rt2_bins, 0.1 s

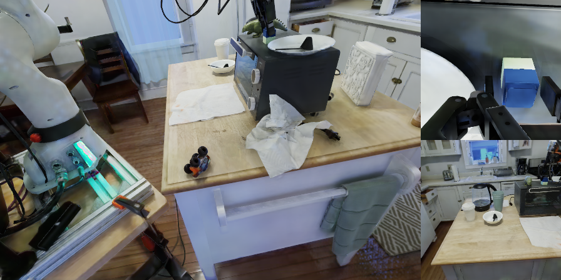R 619 -254 244, 24 -19 -95, 61 79 0, 51. Camera -32 -646 390, 52 60 -61, 69 -71 -11

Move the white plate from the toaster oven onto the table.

0 125 123 141 132 126 127 111
